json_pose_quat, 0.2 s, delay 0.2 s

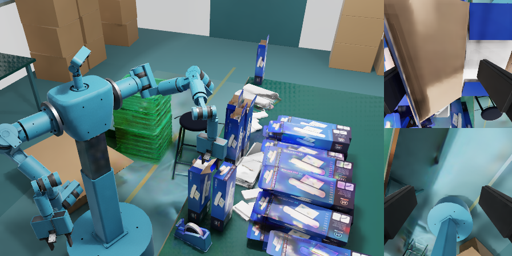R 381 -410 238, 23 0 -97, -63 -76 -15, 72. L 601 291 384, -1 0 -100, -97 -24 1, 71. Base. Head 41 39. Camera 1404 -679 1454, -57 60 -56, 72 69 0
{"right": {"position": [0.381, -0.410, 0.238], "rotation": [0.041, -0.932, 0.344, -0.109], "gripper": 0.072}, "left": {"position": [0.601, 0.291, 0.384], "rotation": [0.003, 0.789, -0.615, -0.004], "gripper": 0.071}, "base": [0.000, 0.000, 0.000], "head": [0.723, 0.682]}

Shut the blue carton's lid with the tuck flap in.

{"right": {"rotation": [0.041, -0.932, 0.343, -0.108]}, "left": {"position": [0.582, 0.287, 0.402], "rotation": [0.002, 0.789, -0.615, -0.004], "gripper": 0.072}, "head": [0.721, 0.683]}
